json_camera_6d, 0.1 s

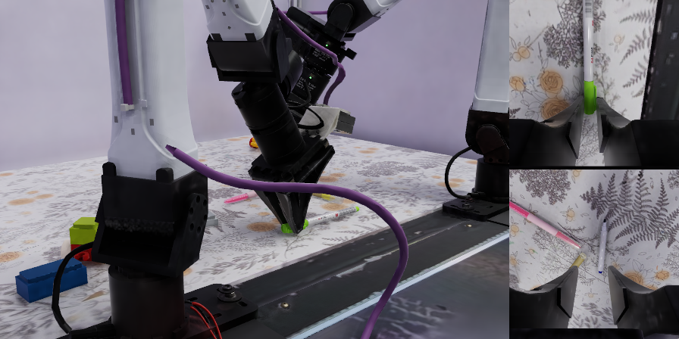R 66 -36 943, -50 82 28, 23 -19 95, 40. L 53 67 726, 41 77 48, 63 14 -76, 14. Camera 258, 0 -97 -24
{"right": {"position": [0.066, -0.036, 0.943], "rotation": [-0.837, -0.540, 0.089, 0.227, -0.193, 0.955], "gripper": 0.040}, "left": {"position": [0.053, 0.067, 0.726], "rotation": [0.659, -0.617, 0.432, 0.631, 0.141, -0.763], "gripper": 0.014}}

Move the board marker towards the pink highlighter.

{"right": {"position": [0.073, -0.029, 0.956], "rotation": [-0.846, -0.518, 0.128, 0.279, -0.225, 0.934], "gripper": 0.041}, "left": {"position": [0.050, 0.067, 0.735], "rotation": [0.662, -0.625, 0.414, 0.637, 0.179, -0.749], "gripper": 0.000}}
